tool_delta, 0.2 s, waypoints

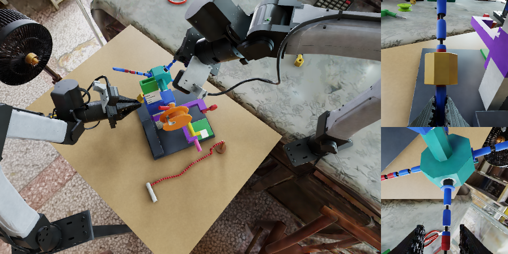R -30 480 371, -59 72 36, -74 -66 11, 32. L -176 638 329, 93 21 30, 31 -5 -95, 8. Camera 709, -2 93 37, 100 2 0

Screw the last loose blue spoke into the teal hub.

R503503480499527496501 L481503498502495493497
